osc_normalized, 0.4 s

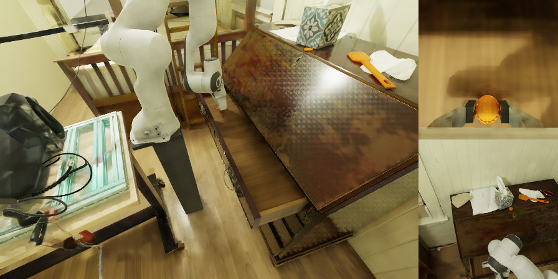R 329 195 -74, 10 -2 -100, -2 -100 1, 30. Camera 69 -627 528, 14 68 -72, 95 -29 -9

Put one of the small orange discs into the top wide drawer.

[0.006, 0.001, -0.018, 0.000, 0.000, 0.000, 0.34]
